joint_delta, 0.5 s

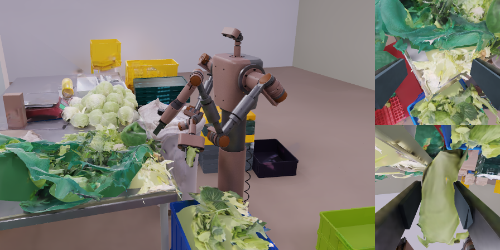R joints 125 -107 -141 -65 40 32 146, 396 277 71, 38 86 -35, -92 34 -17, 37. L joints -136 -84 94 -112 -32 122 10, 579 366 290, 48 -34 -81, -59 -81 -1, 77. Camera 942 1740 825, -32 -88 -34, -94 34 0

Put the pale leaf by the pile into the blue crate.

R487495470544551444488495 L500500500500500500500501
